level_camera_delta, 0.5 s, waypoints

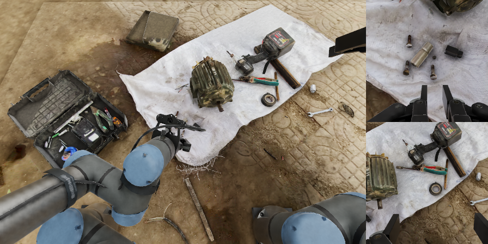R 363 307 306, -1 86 50, 100 2 -1, 88. L -32 630 231, 18 84 52, 95 -1 -32, 20. Camera 746, -1 91 42, 100 1 0

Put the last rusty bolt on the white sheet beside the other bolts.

L501498494500500500501
